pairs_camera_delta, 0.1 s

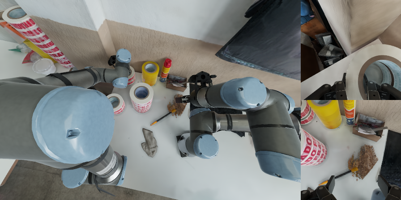R 191 -4 537, -12 5 99, 99 -11 12, 87. L -236 -187 792, -32 14 94, 66 -68 32, 35. Camera 751, 7 -38 -92

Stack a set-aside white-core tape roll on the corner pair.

R: position x=+0 y=+0 z=+0 grip=-1 | L: position x=-2 y=+4 z=+7 rotation rx=-0.2 ry=-0.1 rz=+0.0 grip=+19
